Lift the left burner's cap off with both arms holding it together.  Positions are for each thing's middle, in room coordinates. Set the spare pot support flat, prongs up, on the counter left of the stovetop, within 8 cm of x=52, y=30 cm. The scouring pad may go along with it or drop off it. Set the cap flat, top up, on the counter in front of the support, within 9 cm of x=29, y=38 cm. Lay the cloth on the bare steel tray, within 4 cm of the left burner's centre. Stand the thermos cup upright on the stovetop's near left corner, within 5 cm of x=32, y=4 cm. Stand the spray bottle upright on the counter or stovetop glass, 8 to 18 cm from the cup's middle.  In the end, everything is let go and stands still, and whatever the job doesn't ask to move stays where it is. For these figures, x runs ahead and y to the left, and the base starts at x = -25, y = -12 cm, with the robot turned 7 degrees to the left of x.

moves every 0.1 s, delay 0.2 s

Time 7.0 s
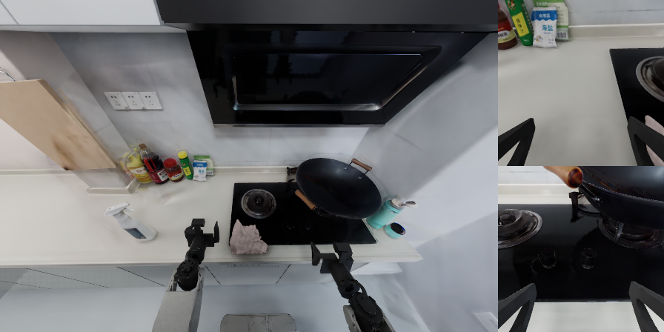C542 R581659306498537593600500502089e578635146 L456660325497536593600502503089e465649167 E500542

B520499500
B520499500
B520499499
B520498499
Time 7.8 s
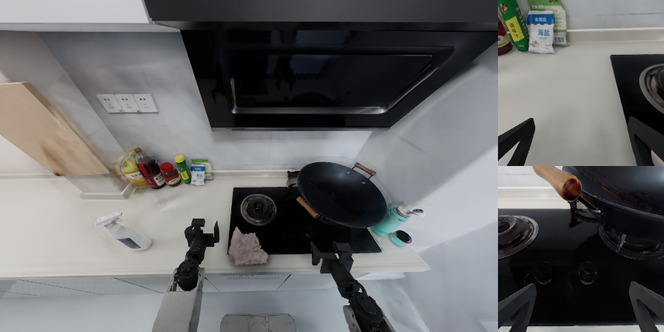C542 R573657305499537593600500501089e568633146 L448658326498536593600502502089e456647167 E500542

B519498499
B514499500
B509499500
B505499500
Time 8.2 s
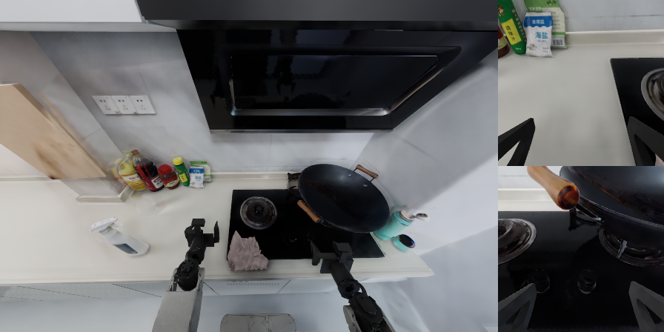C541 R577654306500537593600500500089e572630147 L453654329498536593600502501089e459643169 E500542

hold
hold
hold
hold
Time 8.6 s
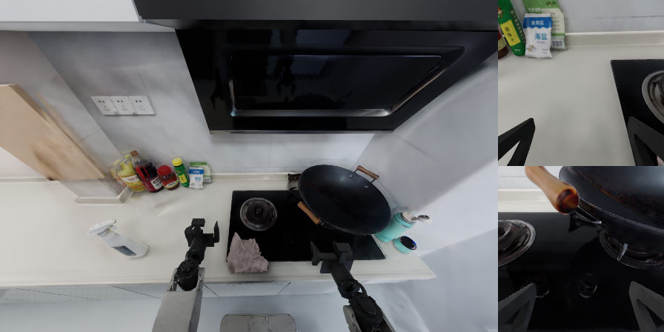C541 R577654305500537593600500500089e572630146 L453654328498536593600502501089e459644169 E500542

L506499504500503500500
L511500508500505500500
L523502518500511500500
L532504526500515500500
L542505534500520500500
L546504539501523500500
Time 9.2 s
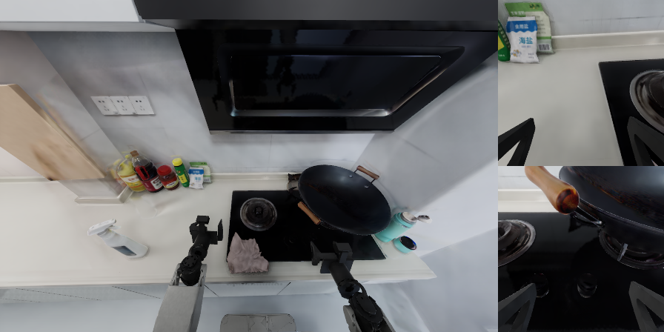C541 R577654305500537593600500500089e572630146 L465656335515536592599501483089e453646178 E500542

L528501527501515500500
L523500527501513501500
L520502518500510500500
L530505524500514500500
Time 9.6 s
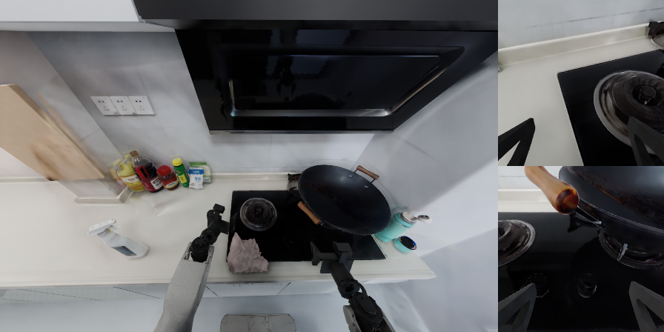C541 R577654305500537593600500500089e572630146 L477656344534535587593501463089e445649191 E500542

L520501521501510501500
L527502525500513500500
L521501521500511500500
L527503524500514500500
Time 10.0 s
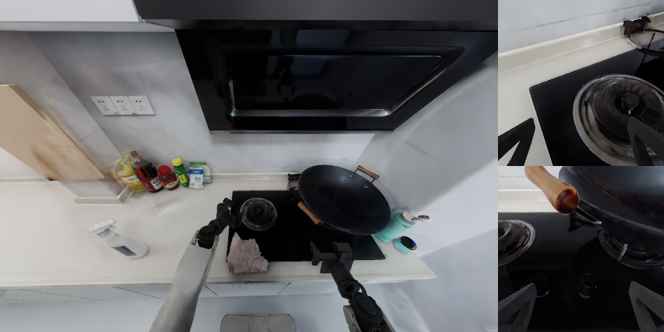C541 R577654305500537593600500500089e572630146 L490659353551535578584500445089e441650205 E500542

L521501522501511500500
L527502525501512500500
L523501521501510500500
L529503522500512500500
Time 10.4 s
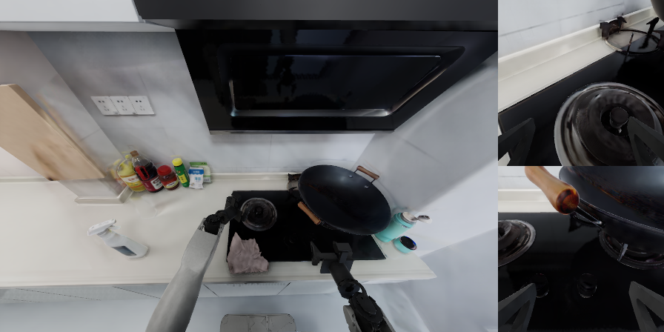C541 R577654305500537593600500500089e572630146 L499661360563534570574500433089e439650217 E500542

L522502521500510500500
L530504524500511500491
L525502520501508500491
L532503522501510500495
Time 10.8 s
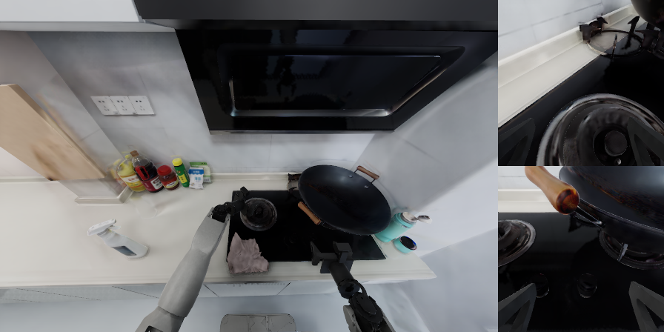C541 R577654305500537593600500500089e572630146 L510663367573535558562500422085e440649231 E500542

L527501517501508500500
L538508522500509500489
L549508526500510499489
L538507520499507500494
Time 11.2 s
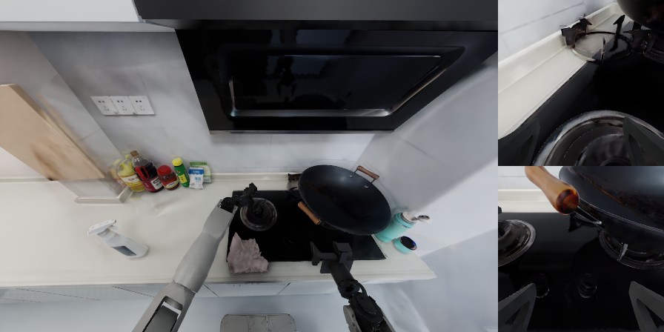C541 R577654305500537593600500500089e572630146 L522666374580534549552500415075e446646245 E500542

L543502519501506499485
L551508520501507499485
L551519520499506501482
L552508516500505500490
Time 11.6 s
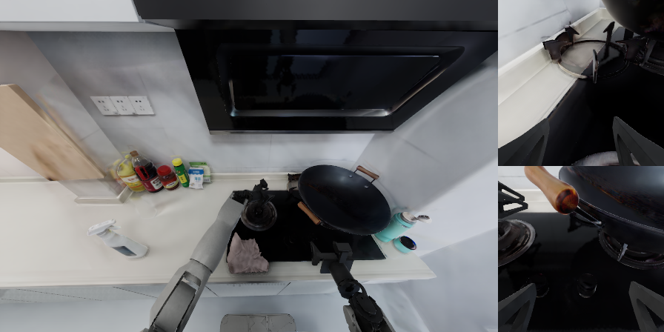C542 R573659306499537593600500501089e569635147 L534677382584535541544499410053e453647257 E500542

L537501513501504499491
L523499510
L509501505
L501503501
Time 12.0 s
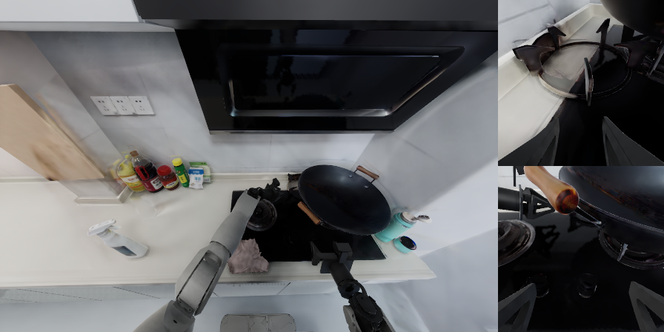C542 R573659306499537593600500501089e569635147 L551679387587533536538500408040e464642267 E500542

L499502499
hold
hold
hold
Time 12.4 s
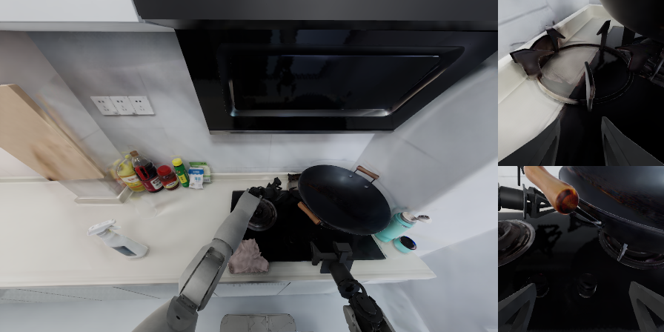C542 R573659306499537593600500501089e569635147 L551679388587533536538500408040e465641269 E500542

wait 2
L505503499500499500500
L509507498500497500500
L520511499499495500500
L532512500499495500500
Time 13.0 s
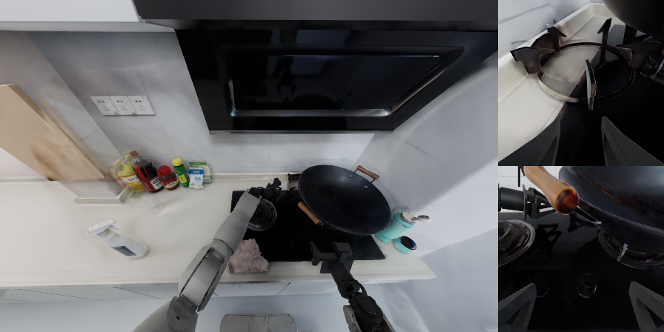C542 R573659306499537593600500501089e569635147 L552682388585534539542500409040e468641268 E500542

L535506503
L532499506e519484517
L523493512e512483520
L514491514
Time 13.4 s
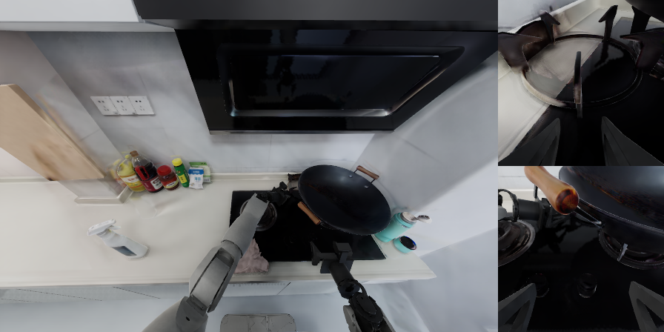C542 R573659306499537593600500501089e569635147 L565687388584535541544499410040e474639270 E500542

L506494510500500500460
L504496503500500499460
L502498500500500499476
L502499499500500499494
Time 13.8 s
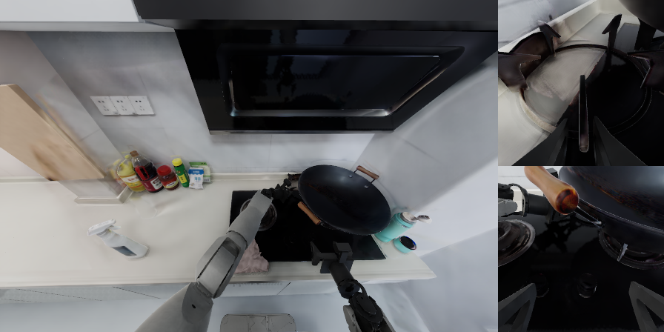C542 R573659306499537593600500501089e569635147 L566685392584535541544500410007e477636274 E500542

L502498499500500500494
L502498499499500500494
L502498500
L501499500
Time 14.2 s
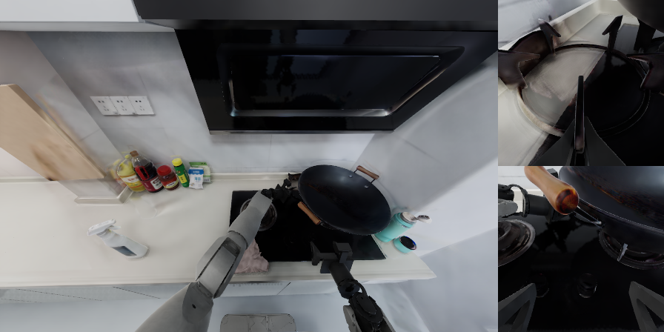C542 R573659306499537593600500501089e569635147 L566686392584534542544500410006e477636274 E500542

L501498500
L501498499
L500498500
hold
L496495501
L492491501501500500494
L481492501501498499494
L471493502502495499494
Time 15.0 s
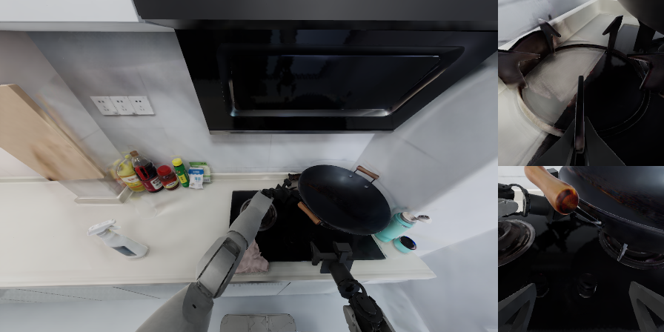C542 R573659306499537593600500501089e569635147 L566685391584536541544498410006e476637273 E500542

L463490503502493499494
L460488500501494499494e464513484
L456480497501494499494e459513482
L452472497503494500494
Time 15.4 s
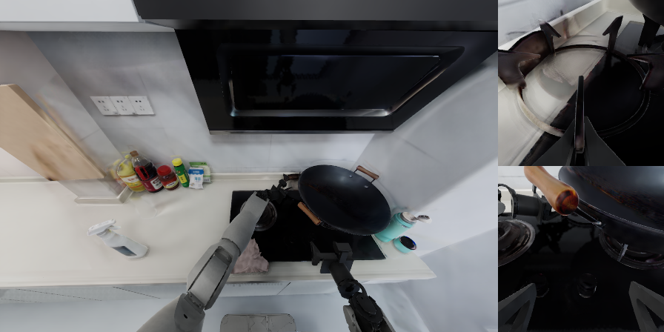C542 R573659306499537593600500501089e569635147 L553684389580536547551498414006e465643266 E500542

L449465494503494499494
L448462491503493498494
L446457487503492497494
L444457484503492498494
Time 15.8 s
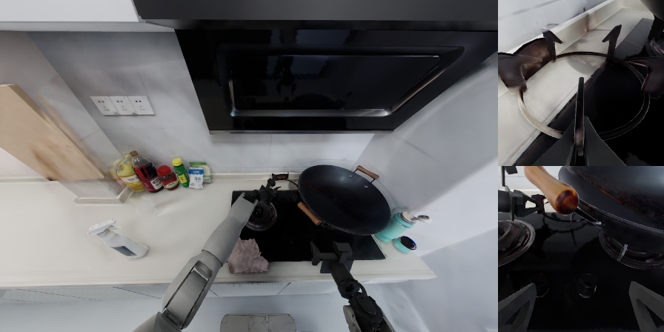C542 R573659306499537593600500501089e569635147 L535677386576538553558499419006e452647257 E500542

L440460480503491498494
L438463479503490498494
L436471478503489498494
L437478476503488499494
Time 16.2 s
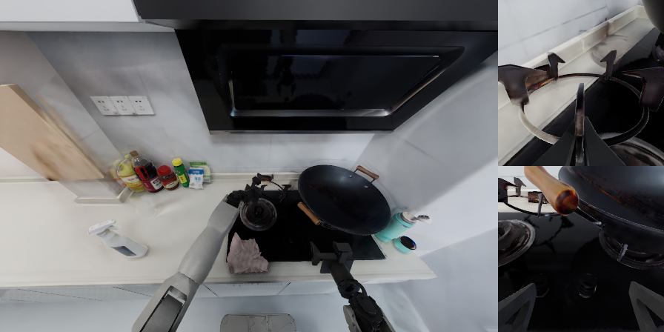C542 R573659306499537593600500501089e569635147 L507664378566537565571499429006e436651240 E500542

L438485474503487499494e480503450
L438488472502487499494e484502449
L438490472502486499494
L437490471503486499494
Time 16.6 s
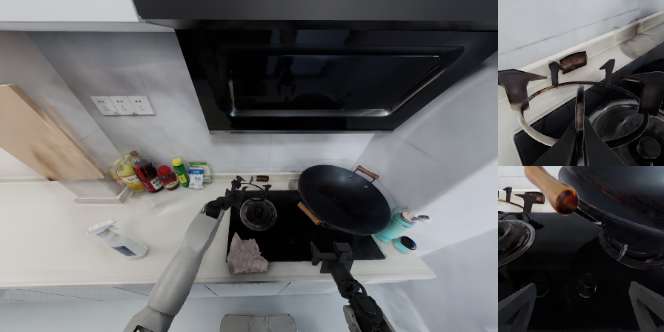C542 R573659306499537593600500501089e569635147 L484661369554537575581499442006e429652224 E500542

L436490473503486499494
L436491473503486499494
L439492474503487499494
L442494474503487499494
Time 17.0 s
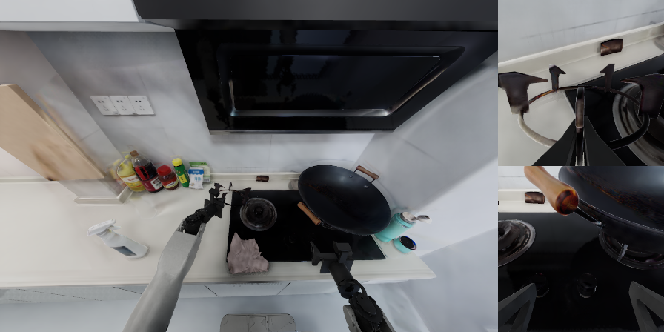C542 R573659306499537593600500501089e569635147 L457661358537537585592499461006e425652205 E500542

L450504478503489500494
L458513482503491500494
L475527489502495499494
L486540493
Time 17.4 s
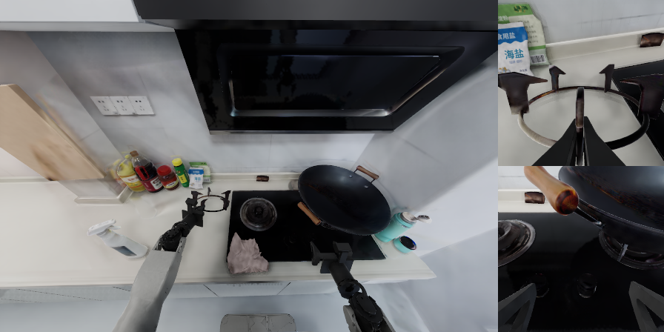C542 R573659306499537593600500501089e569635147 L435664349522534591597500476006e424650193 E500542

L491544496
L494544496
L497532498
L499522499
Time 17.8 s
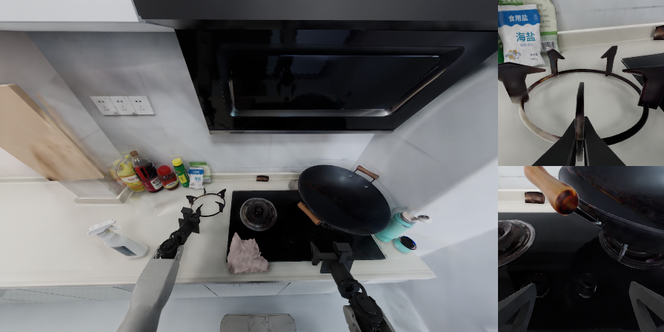C542 R573659306499537593600500501089e569635147 L431680348521533592598499478006e425650190 E500542

L499514500
L500511502
L500505502500500500534
L501501501500500500534
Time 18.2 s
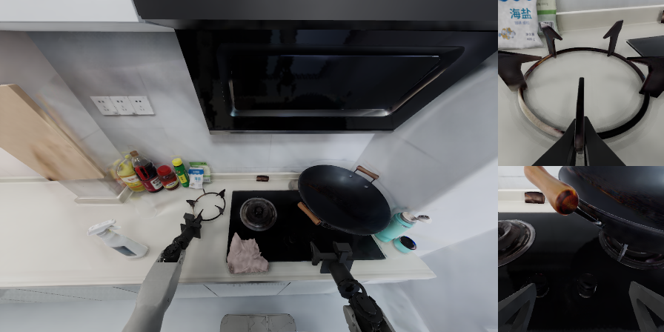C542 R573659306499537593600500501089e569635147 L431686347520533592598500478006e426650190 E500542

L500500500500500500526
L501499500500500500507
hold
hold
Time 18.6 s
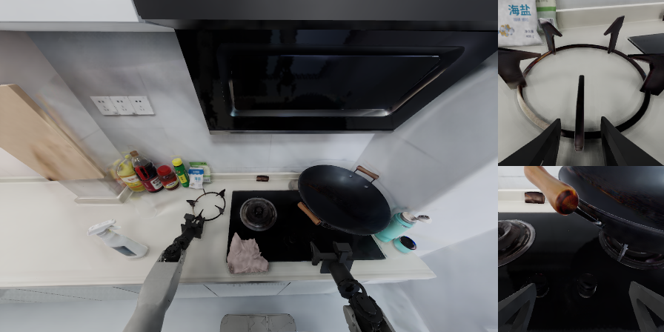C542 R573659306499537593600500501089e569635147 L431687347520534592598500478039e427651190 E500542

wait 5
R495500501499498500500 L499492499
R489501502499496500500 L499486497
R478503504497492499488 L498471494500500500506
R470504507496489499488 L496460491500500501506
R459506510496484498480 L500455492500503502510
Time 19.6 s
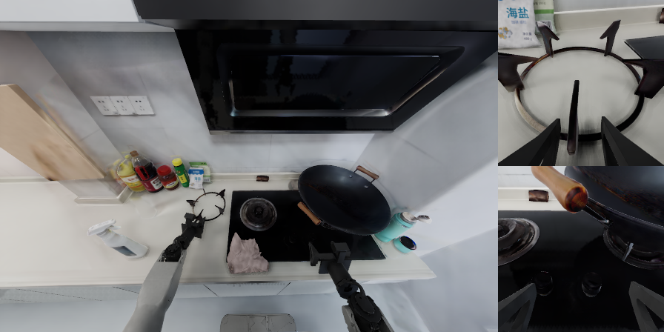C542 R569660306494539592600500506084e572636148 L432682346521534592598499478041e426650189 E500542

R452509512495481497486 L506456494499505502507
R454509515497479492484 L521469503496511503514
R462506519501479488491 L533479511494515504511
R472505520504481484491 L543486519493519505518
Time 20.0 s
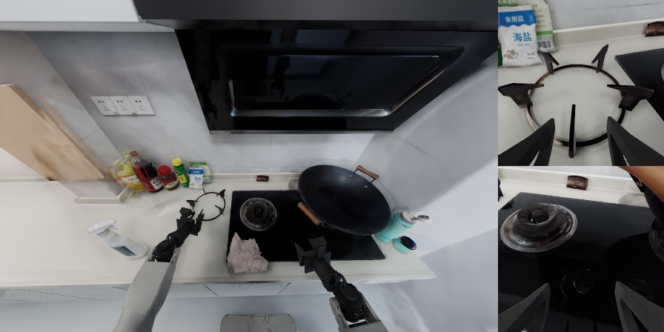C542 R549664309473546585595498532058e581640156 L435667344527537589596500471055e420648189 E500542

R488503513503489489500 L526488517497513504513
R490502513503489489500 L524490518498513505507
R493503508502493493500 L516497512497510504500
R490503511504490489500 L526500512495514504509
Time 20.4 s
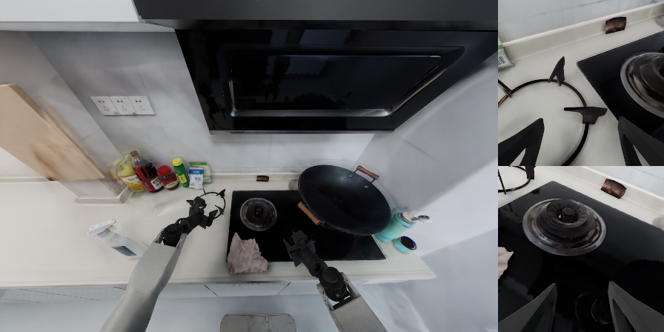C542 R539667315463548579583480552049e595644169 L452665350546547576585501448072e411646202 E500542

R498500510504495492500 L513495513498510504509
R492502511505490489500 L519495515498513505505
R496500509504494492500 L513496513498511505500
R494501511505491489500 L517500512498515505506
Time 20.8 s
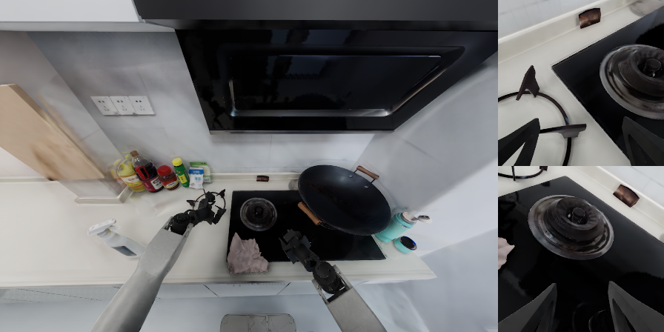C542 R536668318460549577574467559049e602645177 L462665353556552564574501433080e406643214 E500542

R499499510504494492500 L509496512500511504506
R494500512506490489500 L511497514499512505500
R498499510504494492500 L509498511499511504500
R496501512506491489500 L514501510499515504500
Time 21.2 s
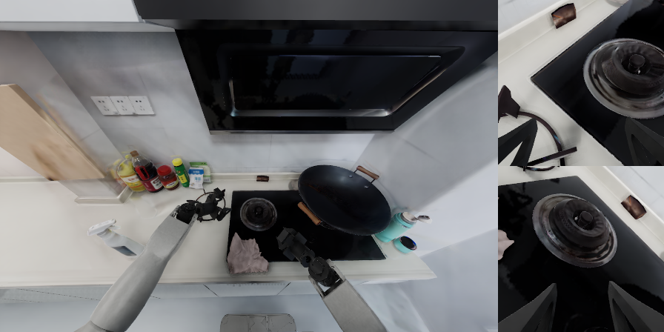C542 R533669321458550576562454564049e608645185 L469666356565557550560501420085e402640226 E500542

R499499510505495492500 L507497512501512504500
R496501511506492489500 L508499513500513505500
R500499510504495492500 L506497511500511504500
R497501511506491489500 L510500511500514504505
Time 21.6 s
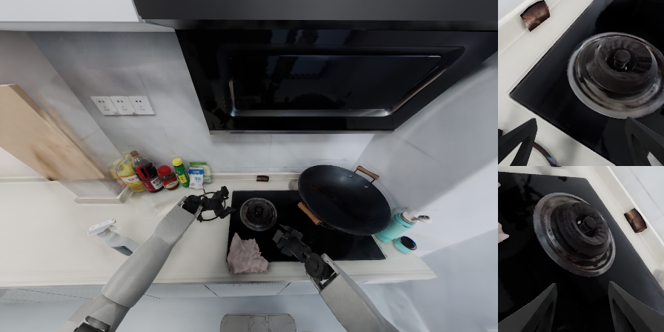C542 R531670324458550576551444565049e613645191 L474668358570560537545502411085e400637236 E500542

R500498510505494492500 L505498510501511503505
R497500512506492488500 L508501511500514504500
R500499510505495492500 L506499509501511503500
R496501512506491489500 L511502512501517505500
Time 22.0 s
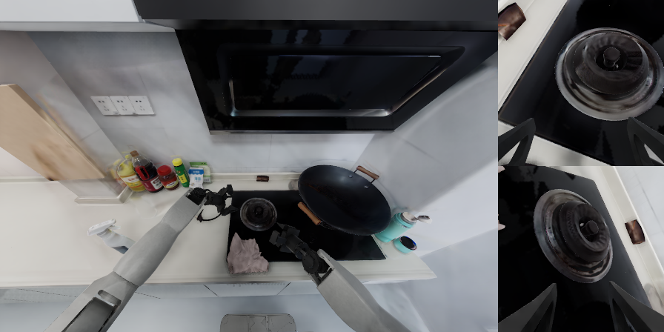C542 R530671327457550575536434566049e618644199 L479669359574564523527503404088e401634246 E500542

R497501516509489485500 L513502511501520505500
R498500513506492489500 L512502511500517504500
R499496516507492489500 L513498515501518504500
R496500516509489485500 L515502513501523505500
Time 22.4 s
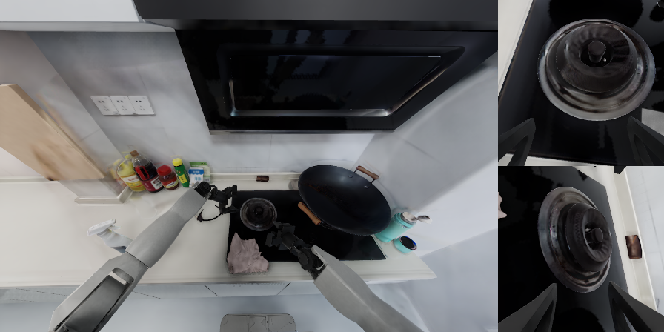C542 R527672331455551573514423562049e622642209 L484673361573569502500503400088e406630260 E500542

R493503516509486482500 L518506514501526506500
R496499520510488483500 L522502516501526505500
R499497519509490486500 L520499515501522504500
R498498515507492488500 L517498514501518503500
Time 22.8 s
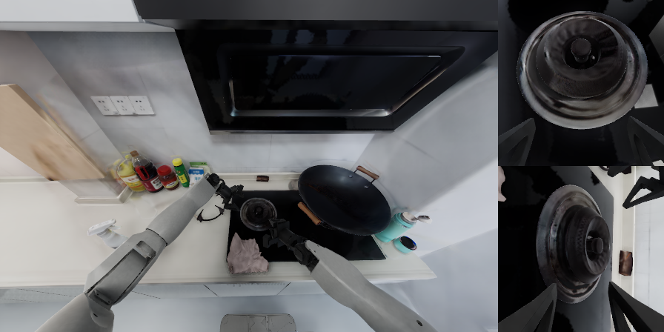C542 R524674335454553572488417554049e625641218 L489677363564574479468501405088e414626273 E500542

R498499510505494492500 L512499509501512503500
R498499507503495495500 L507501506501508503500
R501499504501498497500 L502500502500504501500e501490510
R502499502 L499499502e497491506
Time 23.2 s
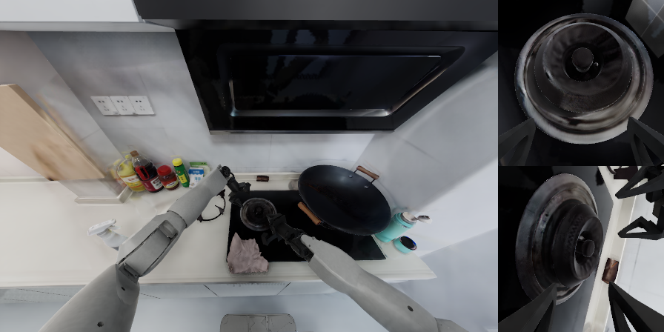C542 R522674339453553571474415546049e626639225 L495677367556576468450500414088e424622284 E500542

R501498502 L497497504
L495496505
L497497503
L497498501
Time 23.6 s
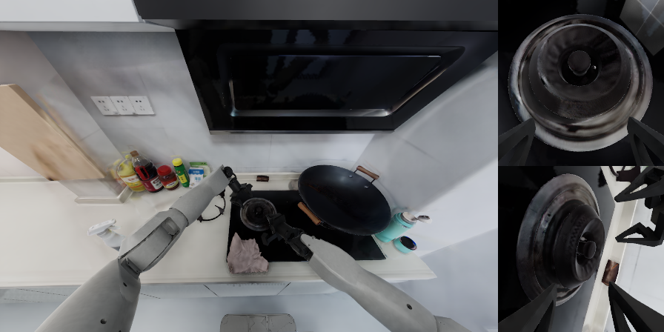C542 R522674340454553571472415545049e626639226 L495678366556576466448499414088e425621286 E500542

L498498501
L498499501
hold
hold
